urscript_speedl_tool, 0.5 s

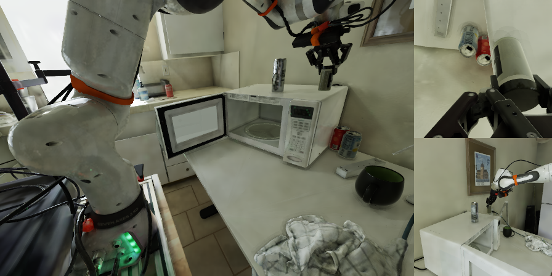R 467 66 674, 36 91 19, -51 2 86, 45. Camera 469, -4 42 91, 100 9 0

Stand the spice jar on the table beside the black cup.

speedl(in_tool([0.134, -0.129, -0.062, -0.33, 0.00, -0.71]), a=5)
rq_move(243)
